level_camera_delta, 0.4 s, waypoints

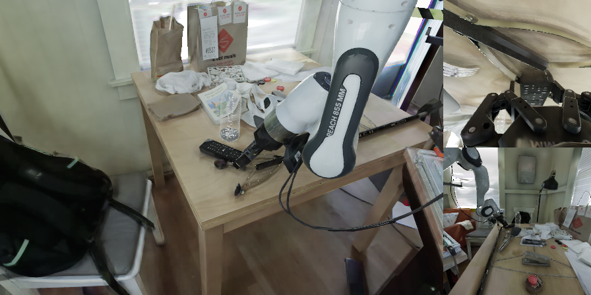R 71 537 606, -44 85 29, -54 0 -84, 68. Camera 557, 1 63 77, 100 -2 0

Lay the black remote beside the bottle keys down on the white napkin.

R499503500500500501499
